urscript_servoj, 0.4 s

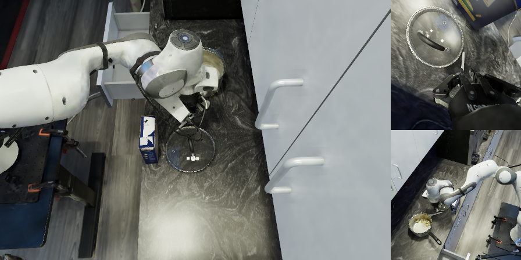R joints -38 51 56 -91 -45 118 -13, 684 74 56, -1 3 -100, -66 75 3, 26. Camera 675 -422 880, 3 45 -89, 100 -7 0
servoj([-0.6625, 0.8972, 0.9781, -1.5948, -0.7769, 2.0557, -0.2249])
rq_move(181)

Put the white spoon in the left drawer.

servoj([-0.6046, 0.9504, 0.9055, -1.5734, -0.8231, 2.1220, -0.1869])
rq_move(180)
